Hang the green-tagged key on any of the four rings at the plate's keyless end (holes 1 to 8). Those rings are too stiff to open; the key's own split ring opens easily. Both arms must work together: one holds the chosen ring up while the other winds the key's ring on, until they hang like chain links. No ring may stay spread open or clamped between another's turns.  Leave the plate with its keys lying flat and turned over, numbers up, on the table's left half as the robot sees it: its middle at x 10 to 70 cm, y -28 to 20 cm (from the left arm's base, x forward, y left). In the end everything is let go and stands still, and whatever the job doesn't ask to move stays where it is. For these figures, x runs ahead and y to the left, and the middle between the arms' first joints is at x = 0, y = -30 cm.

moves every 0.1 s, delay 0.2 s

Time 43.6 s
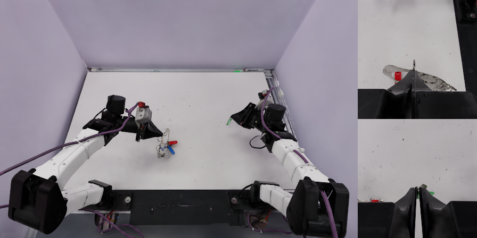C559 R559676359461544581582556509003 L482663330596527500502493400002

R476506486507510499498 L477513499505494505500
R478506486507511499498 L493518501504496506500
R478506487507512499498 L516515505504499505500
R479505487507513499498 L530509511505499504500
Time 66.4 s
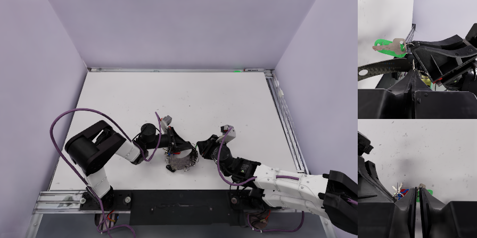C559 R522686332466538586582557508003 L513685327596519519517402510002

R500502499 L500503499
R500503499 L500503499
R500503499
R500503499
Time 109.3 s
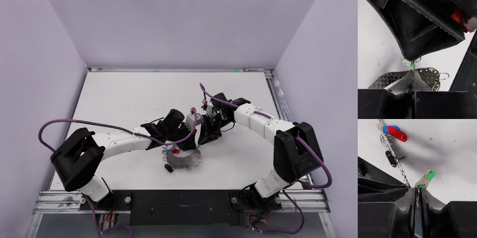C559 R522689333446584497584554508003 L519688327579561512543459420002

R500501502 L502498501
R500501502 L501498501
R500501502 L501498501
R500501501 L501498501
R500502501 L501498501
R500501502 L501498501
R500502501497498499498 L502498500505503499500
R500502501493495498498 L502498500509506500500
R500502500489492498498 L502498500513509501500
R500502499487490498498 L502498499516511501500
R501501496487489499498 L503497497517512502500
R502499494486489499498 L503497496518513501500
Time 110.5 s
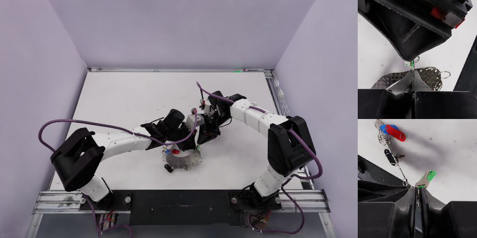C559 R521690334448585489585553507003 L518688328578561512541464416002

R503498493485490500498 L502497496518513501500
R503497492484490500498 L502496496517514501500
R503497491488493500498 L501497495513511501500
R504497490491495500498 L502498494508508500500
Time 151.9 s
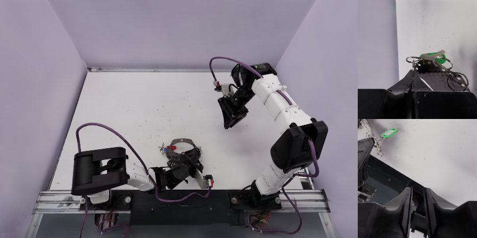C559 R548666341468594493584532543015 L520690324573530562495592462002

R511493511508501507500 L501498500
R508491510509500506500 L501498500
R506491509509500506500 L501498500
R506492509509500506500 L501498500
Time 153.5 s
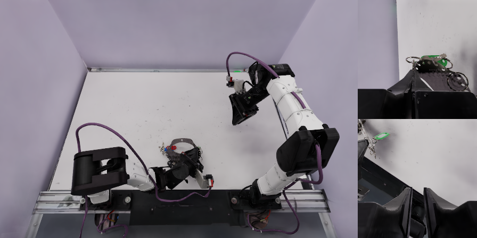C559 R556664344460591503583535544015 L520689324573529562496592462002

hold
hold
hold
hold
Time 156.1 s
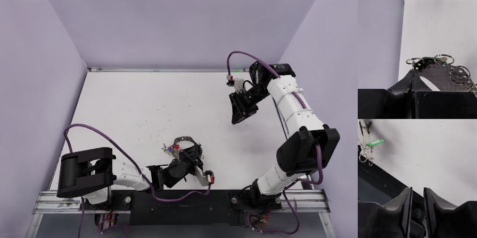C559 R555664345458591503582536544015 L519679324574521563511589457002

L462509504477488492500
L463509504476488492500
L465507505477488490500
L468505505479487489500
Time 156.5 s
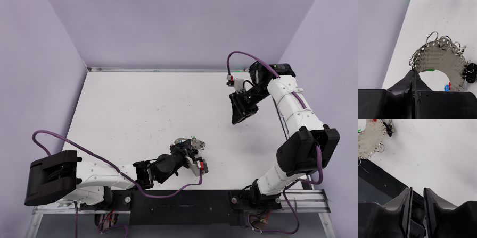C559 R555664345458591503582536544015 L511669326572518567532577445002

L471503507480487488500
L473500509480487487500
L474495512480486486500
L476489514481486484500
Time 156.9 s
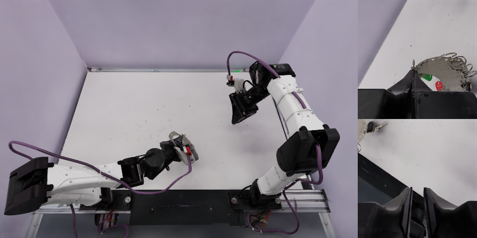C559 R555664345458591503582536544015 L502664328567519571549560437002

L478487515481487483500
L479489516481488483500
L478492522483487485500
L478493525485487486500
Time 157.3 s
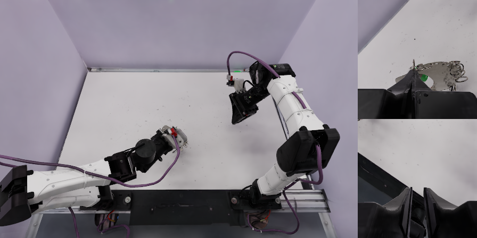C559 R555664345458591503582536544015 L494657333560518578568540439002

L485498520488491490500
L487499523489492491500
L488497527490493492500
L490496528492493493500
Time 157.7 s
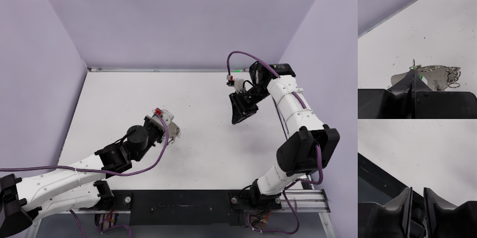C559 R555664345458591503582536544015 L487652342550519585581523447002

L491498533492493493500
L492502534492494493500
L493505532492495494500
L492505535492494493500
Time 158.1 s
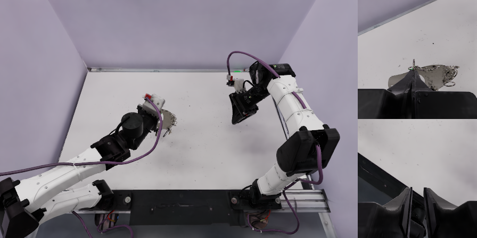C559 R555664345458591503582536544015 L481647351543519589588514455002

L493504536492494492500
L495505534493494493500
L494507537494494495500
L494508539496495497500
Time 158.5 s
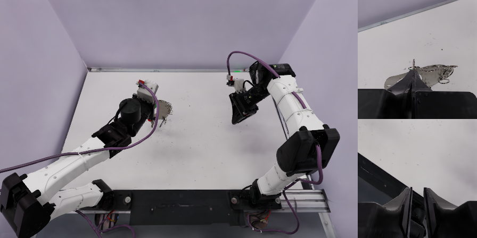C559 R555664345458591503582536544015 L476646362535521591593506463002

L495506537497496497500
L494505541499495498500
L496502539500496497500
L497499539501496497500
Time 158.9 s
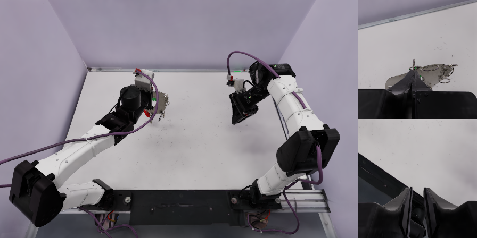C559 R555664345458591503582536544015 L472648373528525593596503471002

L499499529501498497500
L500499524501498498500
L501500521
L501500523500499498500
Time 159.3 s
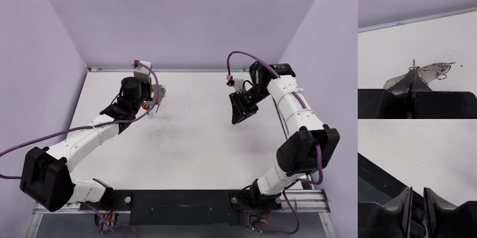C559 R555664345458591503582536544015 L470648382523525594597503476002

L500503522500498498500
L501504519
L501504516
L501503516500499498500
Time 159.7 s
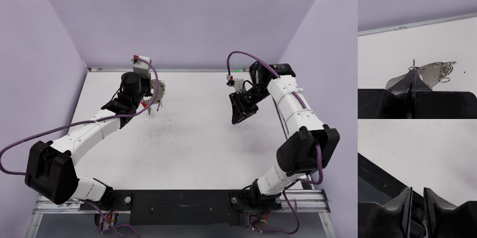C559 R555664345458591503582536544015 L469647387521524595598502478002

L500502516
L501503516500499498500
L502504513
L503504511
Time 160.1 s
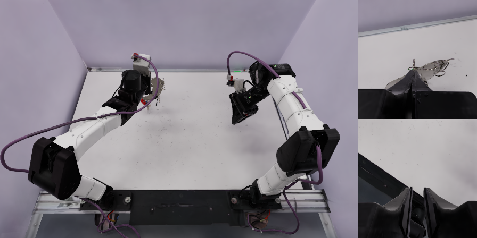C559 R555664345458591503582536544015 L468647390519524595598502480002

L503504508
L503504507
L503504507
L503504507
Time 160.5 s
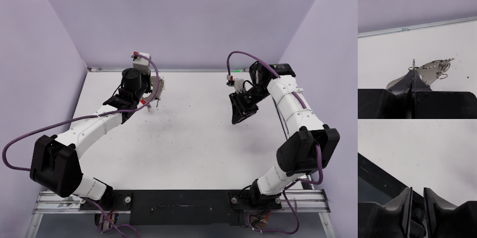C559 R555664345458591503582536544015 L468647391519524595598502480002

L503504506
L502502504
L502500502
L501498501
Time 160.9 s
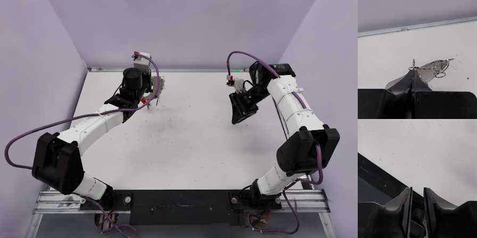C559 R555664345458591503582536544015 L468649393519525595598501480002

L501498500
hold
hold
hold
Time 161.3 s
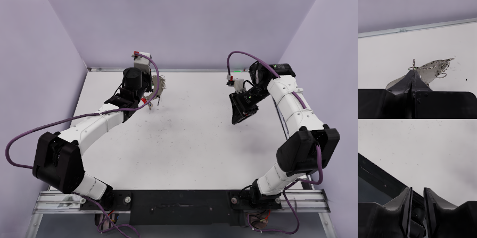C559 R555664345458591503582536544015 L469648393519524595598500480002

hold
hold
hold
hold
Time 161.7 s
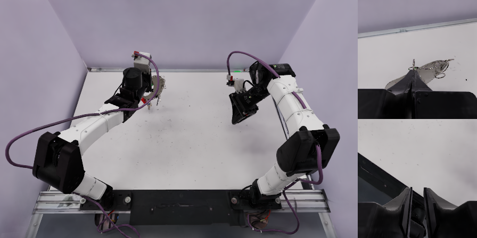C559 R555664345458591503582536544015 L469648393519524595598500480002

hold
hold
hold
hold
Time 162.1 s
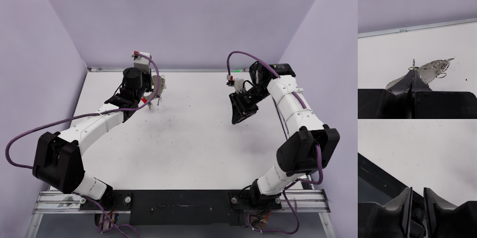C559 R555664345458591503582536544015 L469648393519524595598500480002

hold
hold
hold
hold
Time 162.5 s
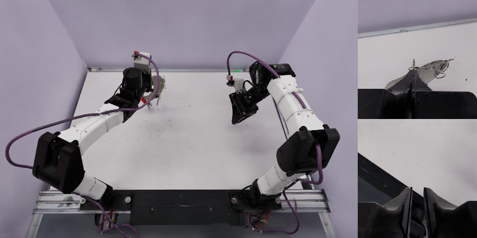C559 R555664345458591503582536544015 L469648393519524595598500480002

hold
hold
hold
hold
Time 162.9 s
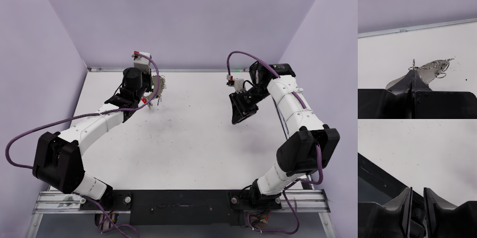C559 R555664345458591503582536544015 L469648393519524595598500480002

hold
hold
hold
hold
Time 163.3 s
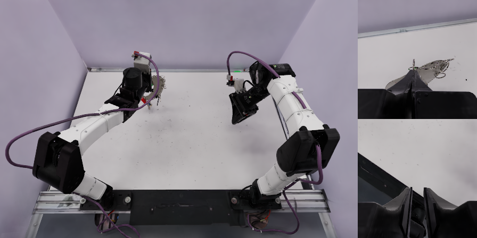C559 R555664345458591503582536544015 L469648393519524595598500480002

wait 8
L499514494499500501500
L498527488497500501500
L498540480496500501500
L497543476496500501500
L500535472498501500500
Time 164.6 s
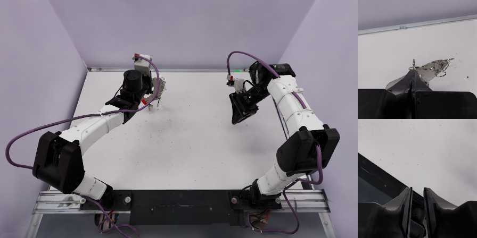C559 R555664345458591503582536544015 L468654392519527594598501480002

L501526472500500498500
L502516467501500497500
L501512463500499497500
L501511458498499498500
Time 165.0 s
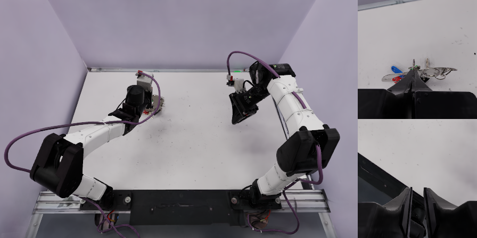C559 R555664345458591503582536544015 L468668383520534592597503478002

L500512455496498499500
L499517454495498500500
L498523453493498501500
L496531454491497502500
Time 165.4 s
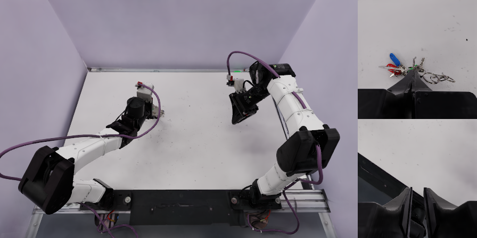C559 R555664345458591503582536544015 L469670371523534591597501476002

L495536455490497503500
L494542458489497504500
L492549459488497505500
L490556463487497506500
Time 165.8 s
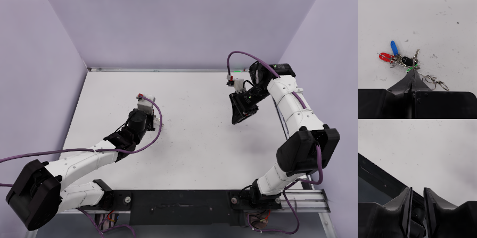C559 R555664345458591503582536544015 L471674359525536590596499474002

L489560465486496507500
L490555471488496506500
L491549478491496505500
L491545483492497504499
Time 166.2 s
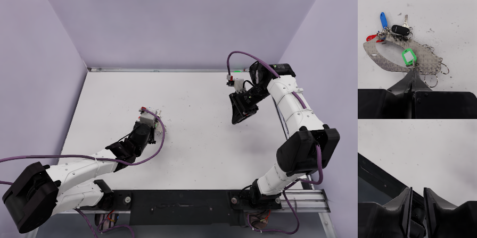C559 R555664345458591503582536544015 L471685348525545586596499473002

L489536487494497504499
L487535488494497505499
L487535487493497507499
L487537487493497507500
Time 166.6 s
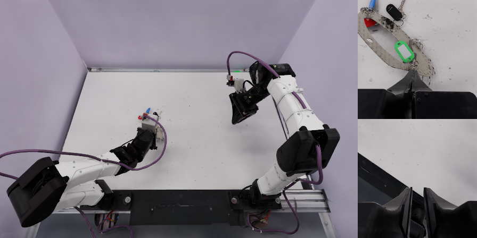C559 R555664345458591503582536544015 L472692345525547584596497473002

L487536486493498508500
L485536486492498508500
L485534486492498508499
L485533487493498508500
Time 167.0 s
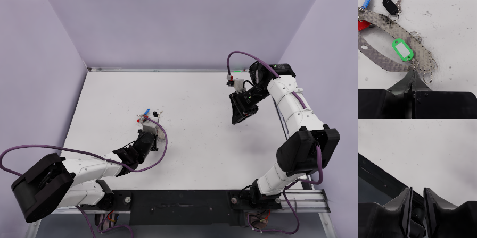C559 R555664345458591503582536544015 L473695345525547584596496473002

L485533486493498508499
L485532486493498507500
L485528487493498507500
L485525488494498507500
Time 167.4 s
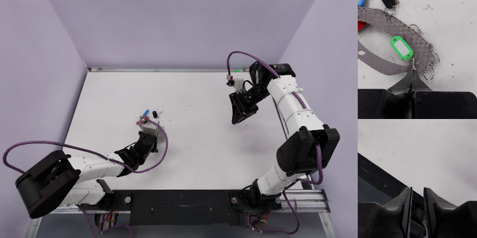C559 R555664345458591503582536544015 L473699344525549584596496473002

L485524488494498507500
L485523489494498507500
L486523489494498507500
L487522489494498507500
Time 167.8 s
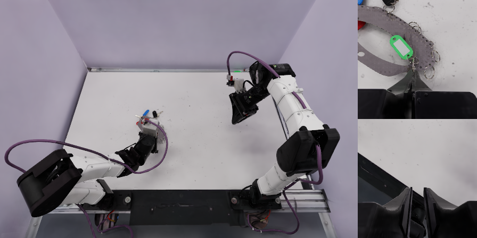C559 R555664345458591503582536544015 L473700344525549584596496474002

L489517491495499506500
L492513492495500505499
L496508494496501503499
L499505496497501502499
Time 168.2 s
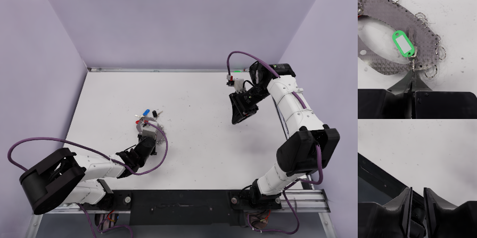C559 R555664345458591503582536544015 L470703343520552583597500476002

L501502498
L503499500
L505497501
L505496502
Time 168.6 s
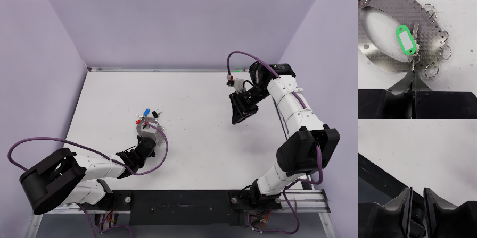C559 R555664345458591503582536544015 L468706341518556581597503477002

L505496502
L505496502
L505496502
L504496503
L504496503
L503496503
L503496503
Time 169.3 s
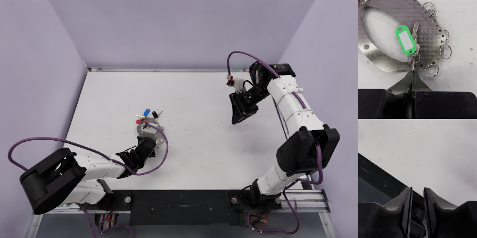C559 R555664345458591503582536544015 L468706341518556581597503476002

L502496503
L501496503
L501496503
L501496502
L501497502
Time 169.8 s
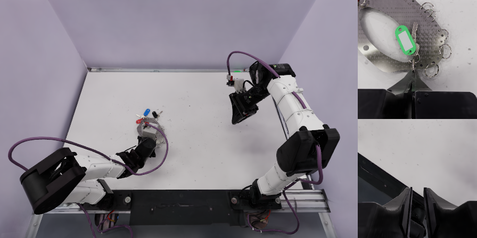C559 R555664345458591503582536544015 L468706341519556581597502475002

L501497502
L501497502501500499517
L501497502501500499517
L501497502501500499516
L501497502
L500497502
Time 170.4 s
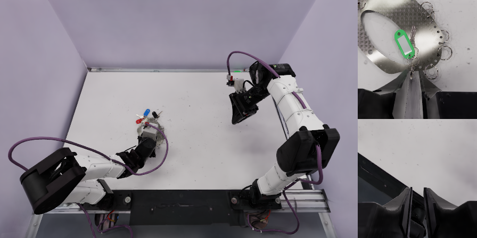C559 R555664345458591503582536544015 L469706341520556581597502475017

L500497502
L500498502
L497482492
L494467483499500500500
L491450483496500501500
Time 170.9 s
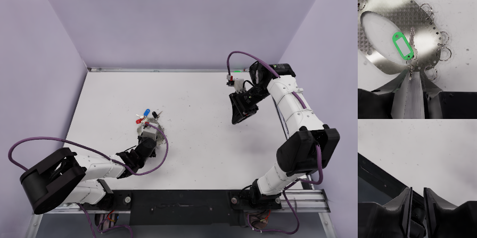C559 R555664345458591503582536544015 L469706341520555581597501475018

L488444487492499504500
L482453491487498509500
L478465489482499513500
L477490487483499513500
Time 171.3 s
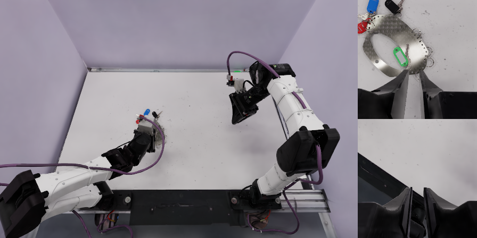C559 R555664345458591503582536544015 L471684340526549583596494473018

L480506485486500511500
L484520484489501510500
L487520487491500508500
L490514491494500505500
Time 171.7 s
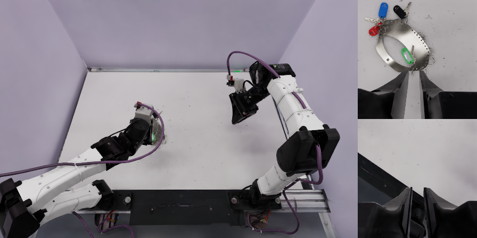C559 R555664345458591503582536544015 L469674340522557579597497475018

L492511494495499504500
L494509495497499503500
L495506497498499502500
L497504499
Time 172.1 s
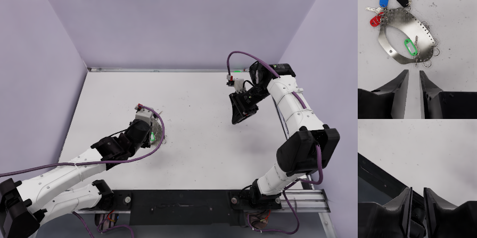C559 R555664345458591503582536544015 L467677338520562576597500474018

L498503500
L499502500
L499502500
L499502500
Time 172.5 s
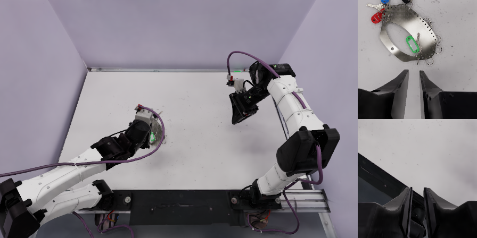C559 R555664345458591503582536544015 L466677337519563575597501475018

L499502500
hold
hold
hold
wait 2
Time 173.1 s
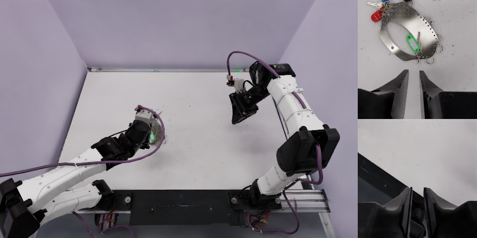C559 R555664345458591503582536544015 L466678337519564575597501475018

hold
hold
hold
hold
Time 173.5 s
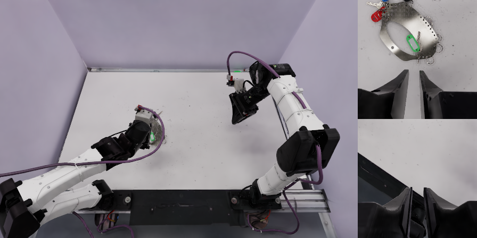C559 R555664345458591503582536544015 L466678337519564575597501475018

hold
hold
hold
hold
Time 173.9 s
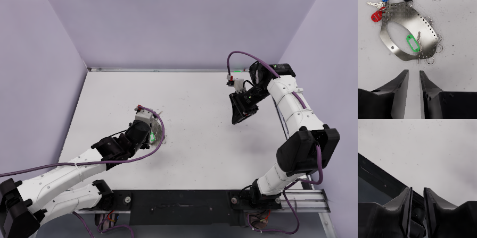C559 R555664345458591503582536544015 L466678337519563575597501475018

hold
hold
hold
hold
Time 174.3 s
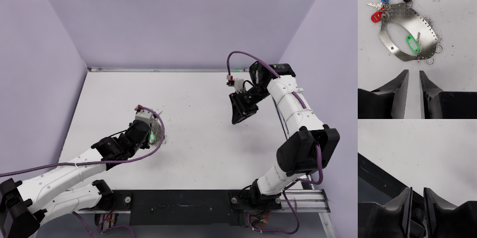C559 R555664345458591503582536544015 L466678337519563575597501475018

done
